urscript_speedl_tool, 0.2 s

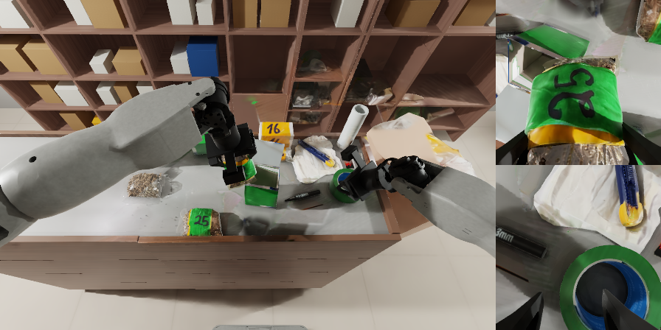R 295 646 372, -32 87 39, 77 0 64, 49. L -29 504 361, 18 98 10, -97 19 -17, 67. Base. Camera 727, 0 83 56, 100 0 0

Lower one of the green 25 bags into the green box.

speedl(in_tool([0.000, 0.000, 0.000, 0.00, 0.00, 0.00]), a=5) # right
rq_move(112) # right
speedl(in_tool([0.026, -0.139, 0.000, -0.25, -0.53, 0.83]), a=5) # left
rq_move(181) # left
set_base([0.000, 0.000, 0.00])
